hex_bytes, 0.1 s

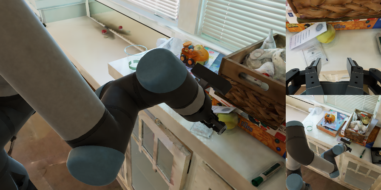R 180 414 423, 54 77 34, 53 0 -85, 47. Camera 908, 0 61 79, 100 0 0

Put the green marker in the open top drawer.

83095F83E7FE79B802739
